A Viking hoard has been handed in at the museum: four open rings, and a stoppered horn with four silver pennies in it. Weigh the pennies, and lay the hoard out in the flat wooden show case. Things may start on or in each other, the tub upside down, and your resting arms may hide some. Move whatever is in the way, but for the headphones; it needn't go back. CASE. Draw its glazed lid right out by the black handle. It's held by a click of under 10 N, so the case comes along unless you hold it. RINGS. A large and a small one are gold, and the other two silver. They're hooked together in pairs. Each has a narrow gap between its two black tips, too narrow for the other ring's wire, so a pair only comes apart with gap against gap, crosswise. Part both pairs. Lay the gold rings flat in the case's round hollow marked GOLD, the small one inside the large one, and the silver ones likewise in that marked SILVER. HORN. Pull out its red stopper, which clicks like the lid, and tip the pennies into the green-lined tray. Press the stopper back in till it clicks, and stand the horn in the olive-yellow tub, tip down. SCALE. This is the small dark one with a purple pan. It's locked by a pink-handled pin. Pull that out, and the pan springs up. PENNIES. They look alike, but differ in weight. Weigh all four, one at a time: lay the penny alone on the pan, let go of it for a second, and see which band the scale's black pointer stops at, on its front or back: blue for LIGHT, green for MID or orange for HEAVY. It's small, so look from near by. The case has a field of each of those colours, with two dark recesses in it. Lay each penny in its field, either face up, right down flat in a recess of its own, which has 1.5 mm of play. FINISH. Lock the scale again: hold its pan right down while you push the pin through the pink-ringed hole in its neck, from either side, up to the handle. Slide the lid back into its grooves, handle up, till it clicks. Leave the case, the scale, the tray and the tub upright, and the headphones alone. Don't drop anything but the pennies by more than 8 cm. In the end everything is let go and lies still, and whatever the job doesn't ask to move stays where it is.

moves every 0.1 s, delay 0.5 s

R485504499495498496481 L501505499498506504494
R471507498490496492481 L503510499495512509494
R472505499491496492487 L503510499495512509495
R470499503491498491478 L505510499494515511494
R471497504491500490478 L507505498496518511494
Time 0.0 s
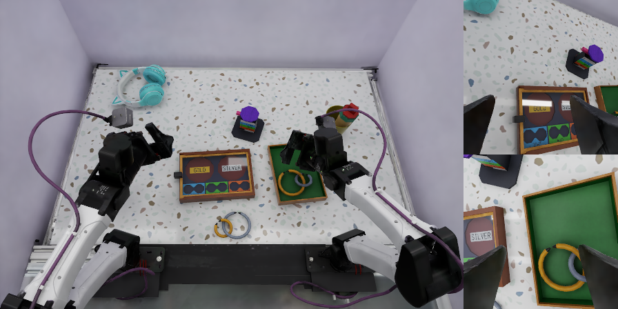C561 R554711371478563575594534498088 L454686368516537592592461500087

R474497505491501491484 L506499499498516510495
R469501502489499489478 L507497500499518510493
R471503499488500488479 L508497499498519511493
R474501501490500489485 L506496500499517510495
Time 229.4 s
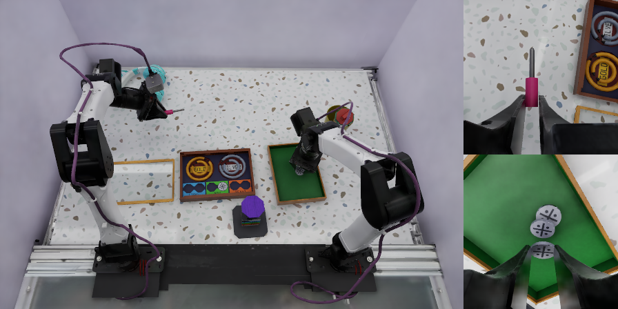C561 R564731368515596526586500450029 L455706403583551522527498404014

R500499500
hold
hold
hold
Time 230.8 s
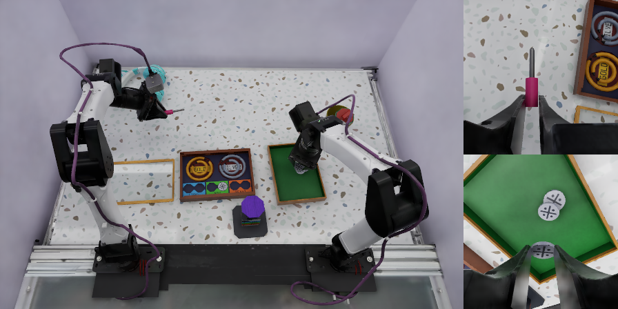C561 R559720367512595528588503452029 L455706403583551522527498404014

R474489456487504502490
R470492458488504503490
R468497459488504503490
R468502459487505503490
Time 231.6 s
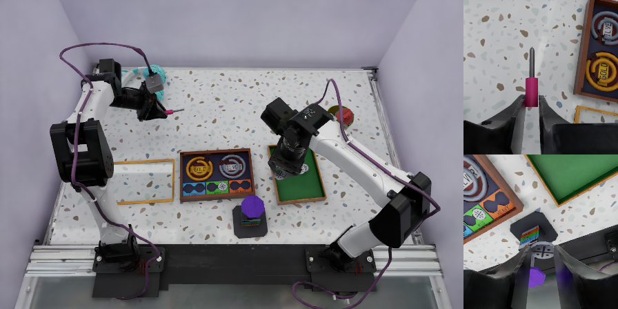C561 R539698347504598519589505454029 L455706403583551522527498404014

R481506478492504500490
R480506478493503499490
R483507480493503499490
R490512487494503499490
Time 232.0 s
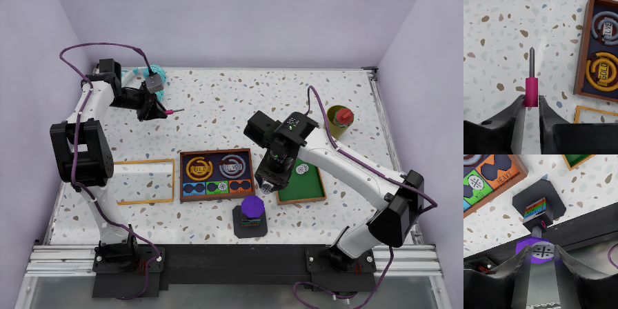C561 R529698336500599511588505453029 L455706403583551522527498404014

R495515491495503498490
R497517494496502498490
R498520494496502498490
R499521494496501498490
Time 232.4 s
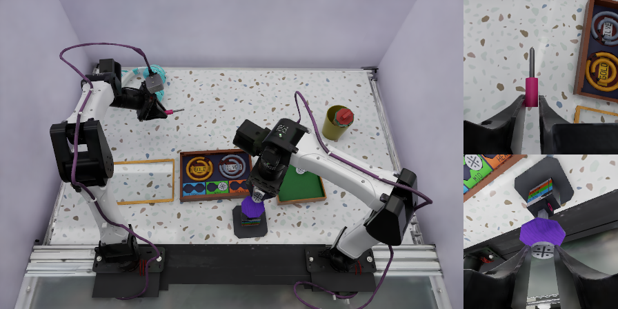C561 R523698331498600507588505452029 L455706403583551522527498404014

R499521494496501498490
R498520495496501498490
R498519495496501498490
R499516494496501498490
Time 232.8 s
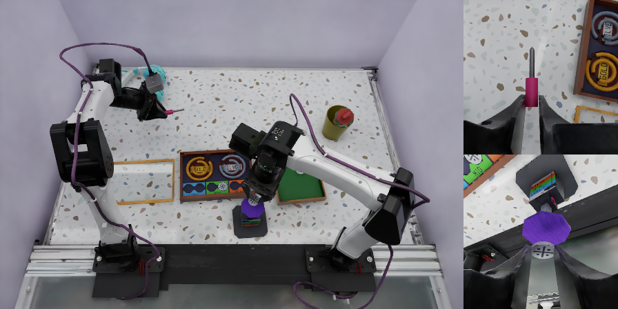C561 R521698329498600506587505451029 L455706403583551522527498404014

R499515494496501498490
R500514494496501498490
R500513494496501498490
R501513493496501498490
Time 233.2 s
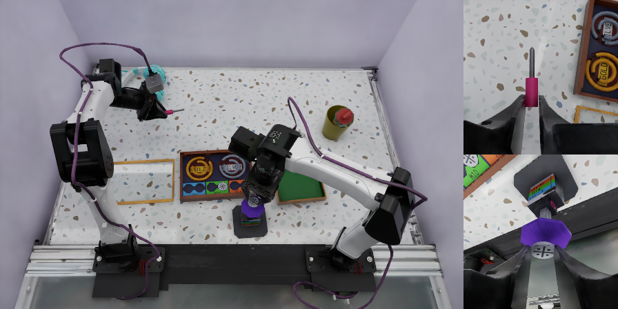C561 R521701329498600505587504451029 L455706403583551522527498404014

R501513493496501498490
R501511494496500498516
R499506497498500499516
R499503499499500499516
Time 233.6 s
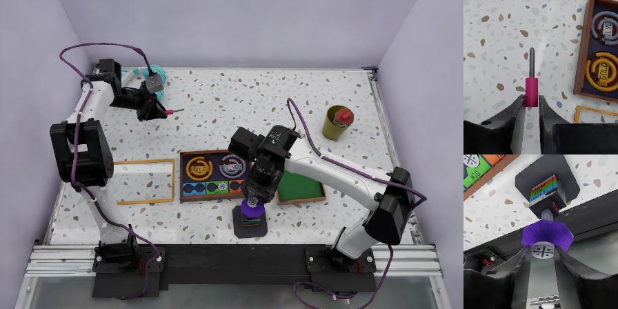C561 R521702330498600506587505450029 L455706403583551522527498404014

hold
hold
hold
hold
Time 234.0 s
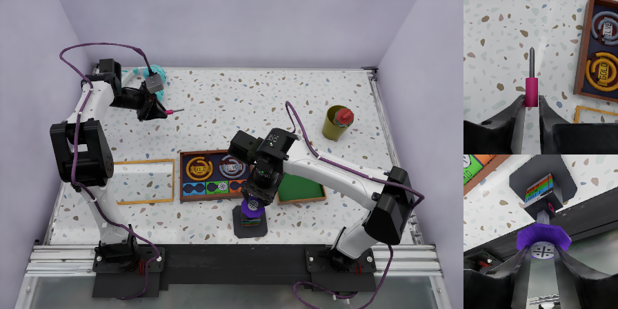C561 R521705328499600503586502450035 L455706403583551522527498404014

hold
hold
hold
hold
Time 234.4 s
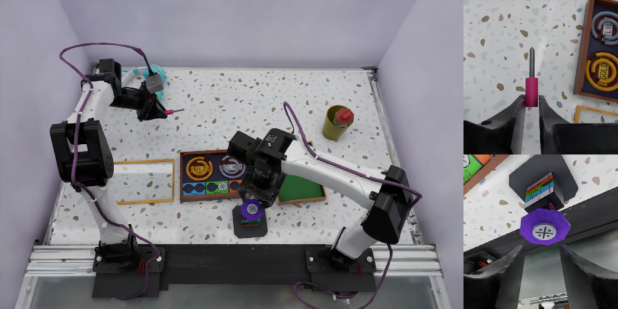C561 R521705328499600503586502450044 L455706403583551522527498404014

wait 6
R501511500502500499500
R501521501504500498500
R501524502504500498500
R497518506505501500500
R494509509505501503500
R494504508504501503500
R495502507503501502500
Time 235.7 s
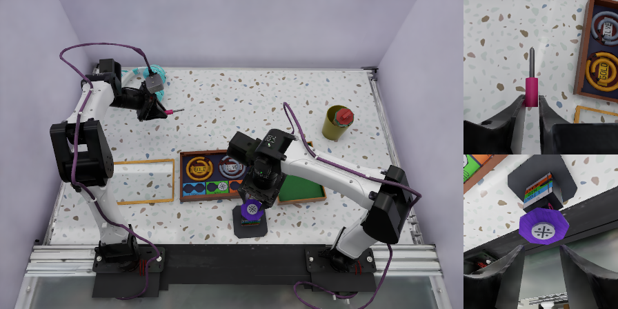C561 R522707327501600502587500450044 L455706403583551522527498404014

R496501506503501502500
R497500506503501501500
R497500506503501501500
R498500505
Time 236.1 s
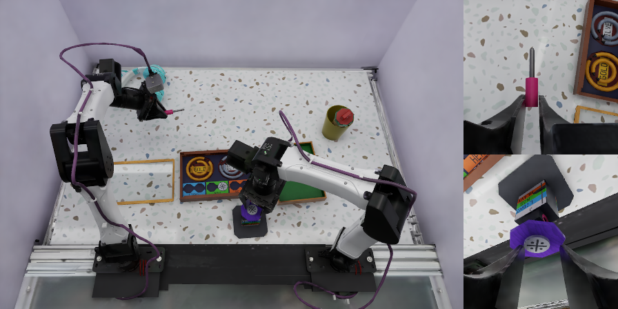C561 R523712326503600503587499450044 L455706403583551522527498404014

R498500504
R499500502501500501460
R499500501501500501460
R500500500500500500469
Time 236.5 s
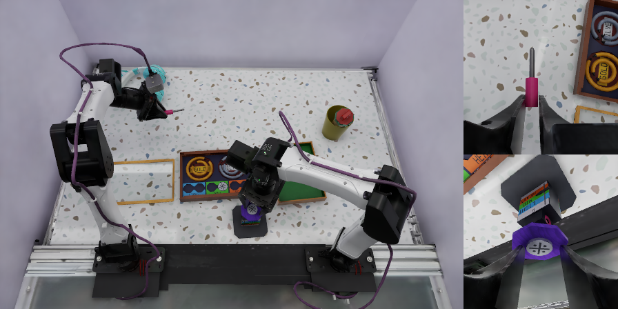C561 R522712327502600504587500450044 L455706403583551522527498404014

R501500500500500500472
R501500499500500500472
R501500499500500500472
R501489499
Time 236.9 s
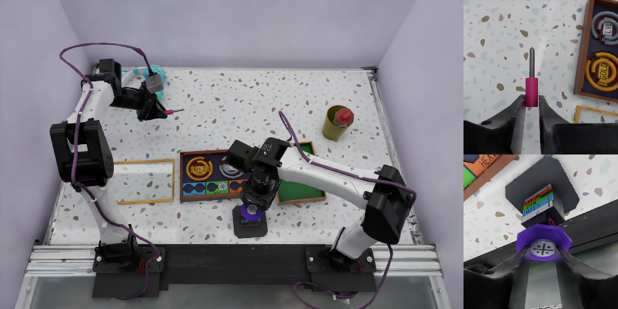C561 R521712328502600506586501450030 L455706403583551522527498404014

R501477500
R501465500
R500456500
R502467499
R505481497
R507492496498500497490
R504493497
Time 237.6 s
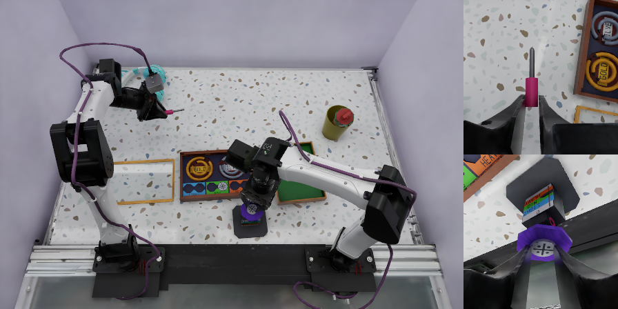C561 R521712328502600506586501450029 L455706403583551522527498404014

R502493499
R500493500
R499495500
R500497500
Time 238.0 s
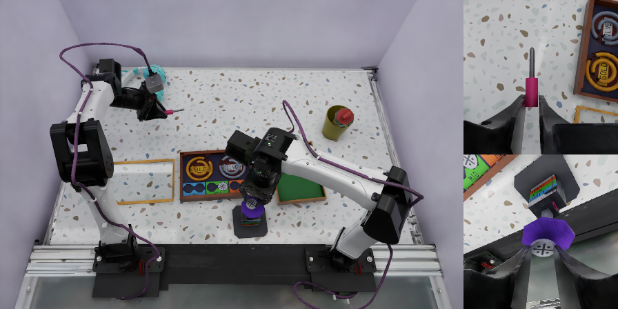C561 R521703329501600507586503450029 L455706403583551522527498404014

hold
hold
hold
hold
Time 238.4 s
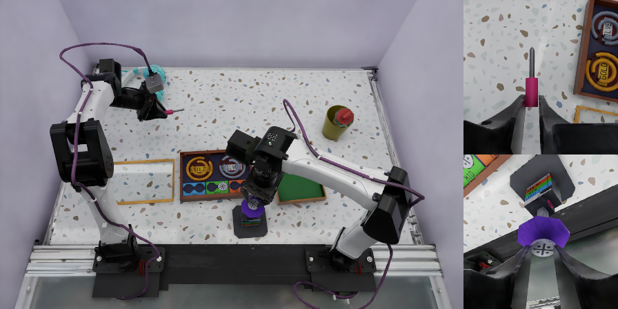C561 R521701328502600506586502450029 L455706403583551522527498404014

R507490500
R516479500
R504479510
R491482519
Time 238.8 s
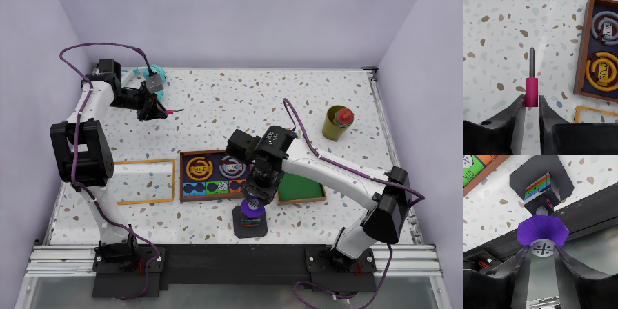C561 R522701328502600506586501450029 L455706403583551522527498404014

R478488527
R482499520
R482509519498498499490
R481512518
R472512525
R477510520
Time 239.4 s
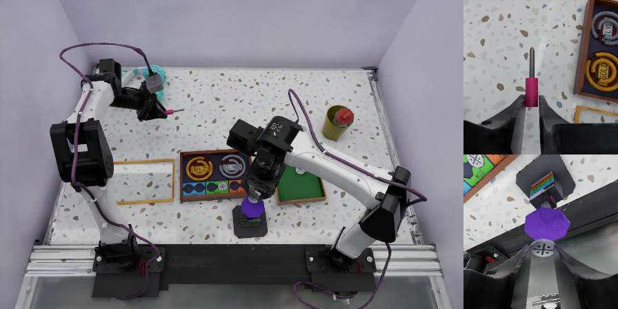C561 R520694331500600507586503449029 L455706403583551522527498404014

R478517518
R478520518
R472525522501499503490
R476521519501499504490
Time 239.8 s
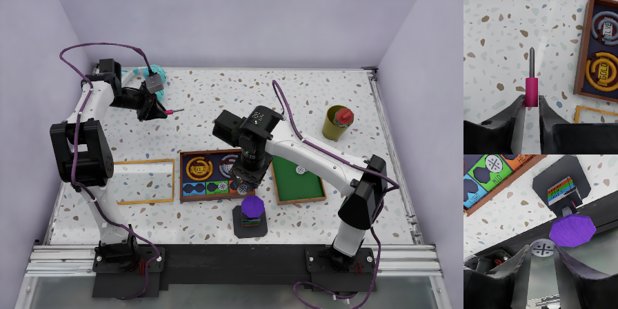C561 R513697338503600505586500449029 L455706403583551522527498404014

R476524517501499504490
R476525516501499504490
R472530517501498504490
R476525514500499504490
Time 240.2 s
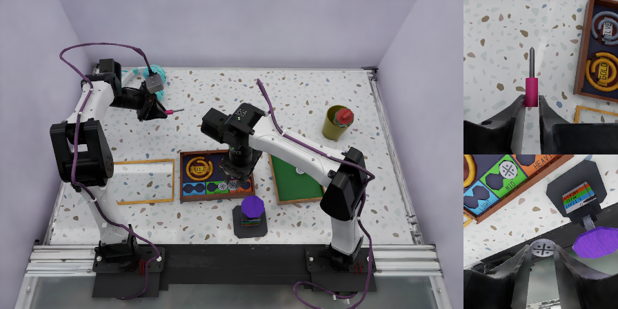C561 R507703342504600504586498449029 L455706403583551522527498404014

R476527514501499504490
R477524513501498505490
R475525514501498505490
R477525513501498505490
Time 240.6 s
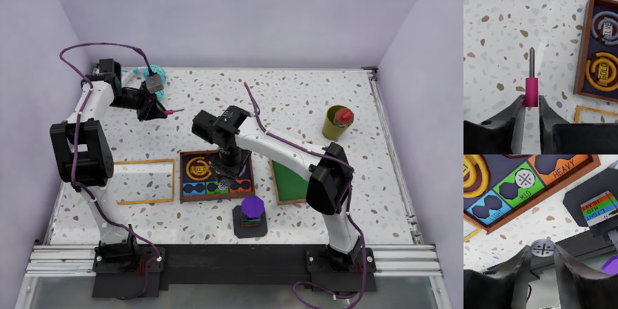C561 R500711346504600504586498449029 L455706403583551522527498404014

R483516509501498504490
R488512507501499505490
R491509506501499505490
R493511505500499504490
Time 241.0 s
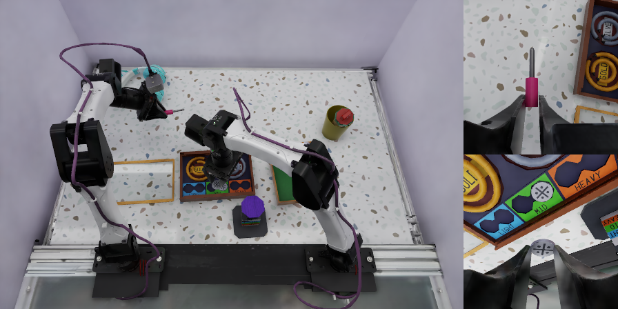C561 R495720350505600504586498449029 L455706403583551522527498404014

R496514504
R499517502
R500518502
R501518502
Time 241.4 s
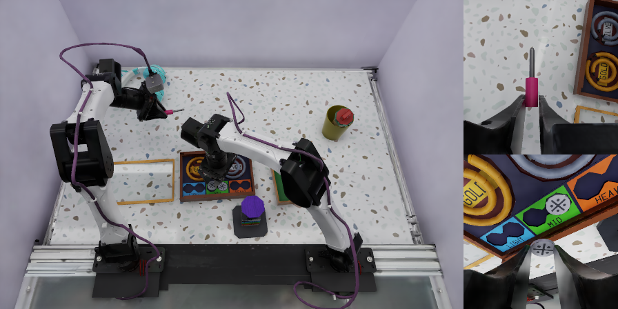C561 R492726352504600504586499449029 L455706403583551522527498404014

R502517502
R502516501
R503513500
R502510500
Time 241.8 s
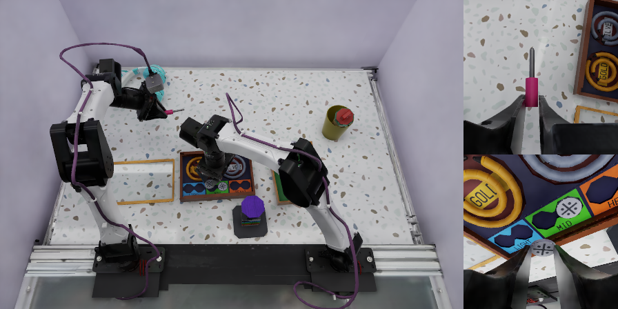C561 R490728354502600506586501449029 L455706403583551522527498404014

R502508500
R503508499
R503508499
R503507499
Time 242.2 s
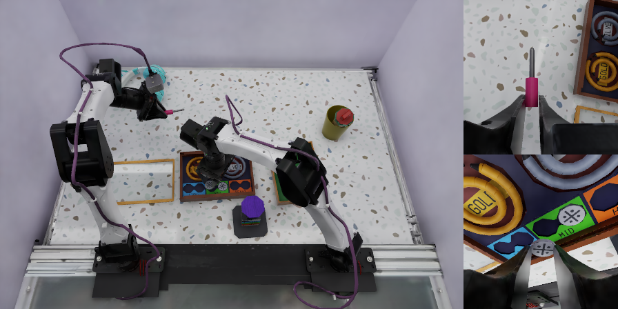C561 R490731354502600506586501449029 L455706403583551522527498404014

R500503500
hold
hold
hold
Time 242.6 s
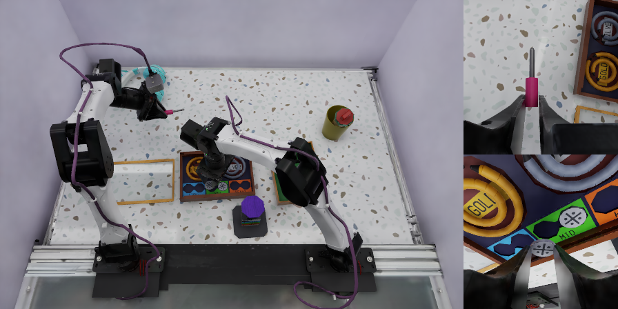C561 R489731355501600506586502449029 L455706403583551522527498404014

hold
hold
R501502500501501500490
R503505502
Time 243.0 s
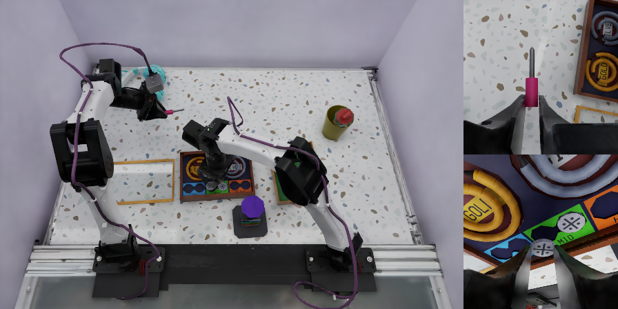C561 R490733355501600504586501450029 L455706403583551522527498404014

R504507503502501499490
R503504503
R501502504
R501503504
R502503504
R502502504
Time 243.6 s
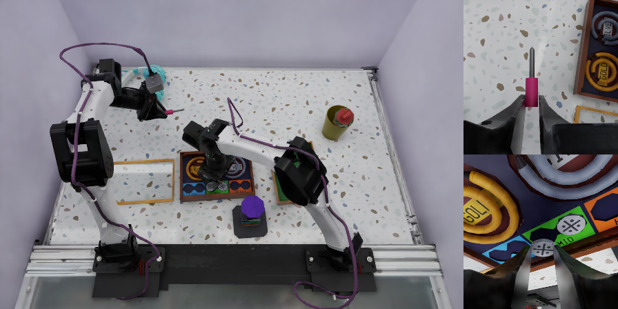C561 R491735354501600503586501450029 L455706403583551522527498404014

R502501503
R503501503
R503501503
R503500503
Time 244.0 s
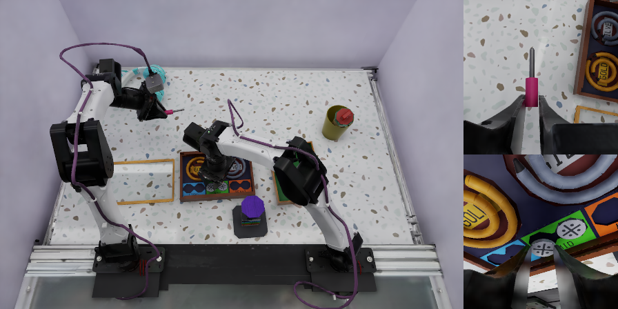C561 R491736354501600504586501450029 L455706403583551522527498404014

R502500503
R502499503
R502499502
R501499502
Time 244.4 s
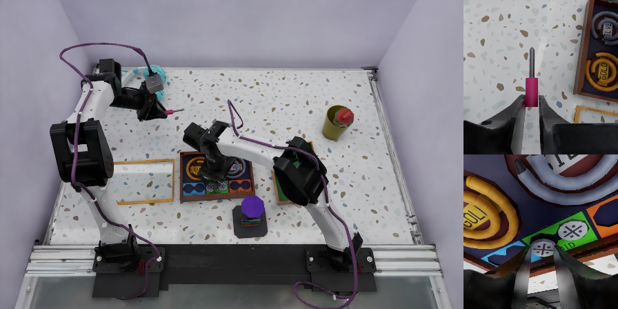C561 R490736354500600504586502450029 L455706403583551522527498404014

hold
hold
hold
hold
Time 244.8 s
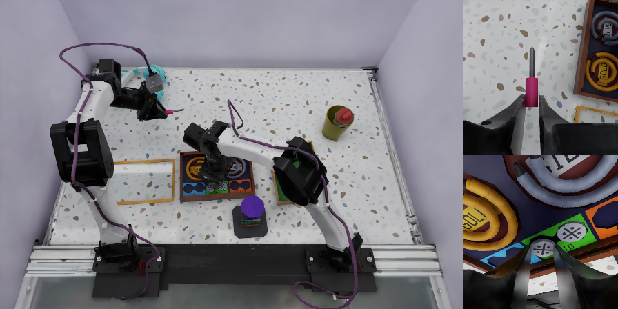C561 R491736355501600505586501450029 L455706403583551522527498404014

R500499499500500501514
R500499499500500501511
R500499500500500501511
R500498500
R500498499
R500498499
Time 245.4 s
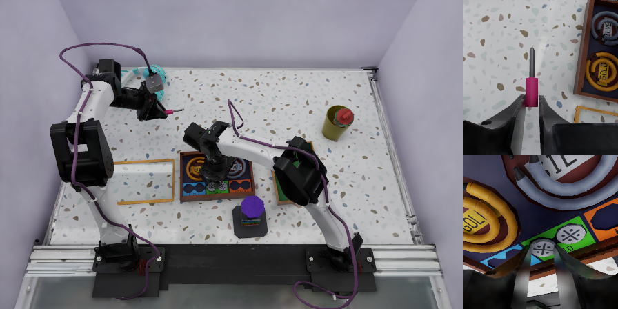C561 R491736355502600505586501450029 L455706403583551522527498404014

R500498499
hold
hold
hold
